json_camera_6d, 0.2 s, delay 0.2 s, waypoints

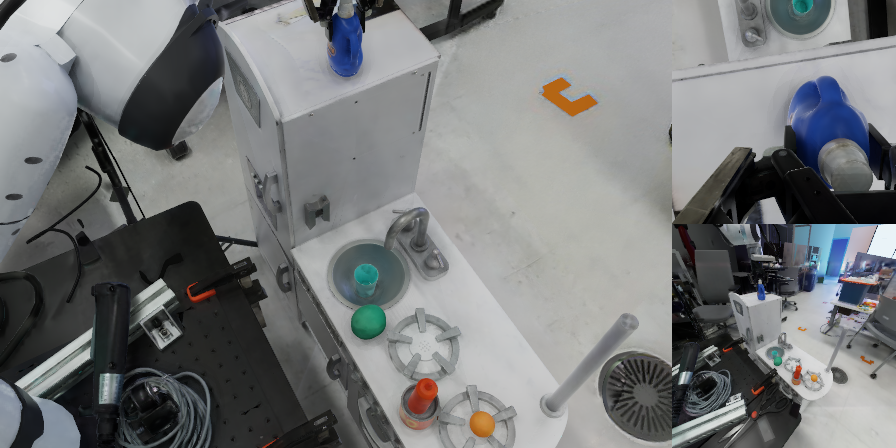R 14 -303 995, 4 66 75, -93 30 -22, 48. Camera 1133, 0 -54 -84
{"arm": {"position": [0.014, -0.303, 0.995], "rotation": [0.367, 0.686, -0.629, -0.930, 0.297, -0.219], "gripper": 0.048}}

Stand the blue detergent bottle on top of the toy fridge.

{"arm": {"position": [0.015, -0.310, 1.001], "rotation": [0.376, 0.688, -0.621, -0.925, 0.318, -0.209], "gripper": 0.083}}
